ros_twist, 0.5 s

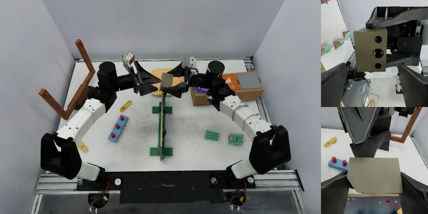R 331 -12 327, 14 99 2, 98 -14 17, 64. L 323 34 326, 33 -94 -10, -20 -18 96, 76. Camera -161 5 959, 51 1 -86, -1 -100 -2

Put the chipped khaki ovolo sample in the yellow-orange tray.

right_twist: {linear: {x: 0.000, y: 0.000, z: 0.000}, angular: {x: 0.00, y: 0.00, z: 0.00}}
right_gripper: {position: 0.023}
left_twist: {linear: {x: 0.007, y: -0.029, z: -0.005}, angular: {x: 0.00, y: 0.00, z: 0.00}}
left_gripper: {position: 0.077}
